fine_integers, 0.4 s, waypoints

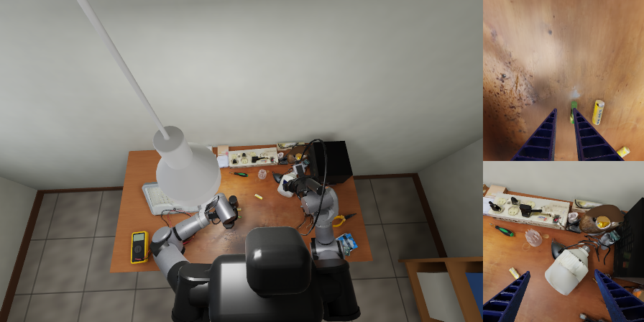R 439 -195 227, 64 17 -75, 24 -97 0, 86. L 288 121 46, 0 -2 -100, 100 2 0, 24. Camera 61 51 1336, 40 0 -92, -4 -100 -2
43949,-19510,22704,-28324,-3495,-10757,8639,28812,12070,4552,21939,22284,-192,2435

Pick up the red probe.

43604,-17480,21492,-29282,-5294,-7014,6727,25287,20311,6758,20685,23079,-618,2614
